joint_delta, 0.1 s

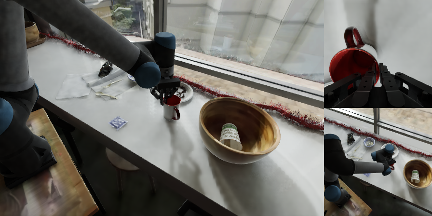R joints -207 -68 111 -133 -90 93, 550 -124 107, 0 0 -100, -87 50 0, 6. Camera 145 -541 589, 51 54 -67, 74 -67 2

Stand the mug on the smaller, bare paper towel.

R500481489533501500494
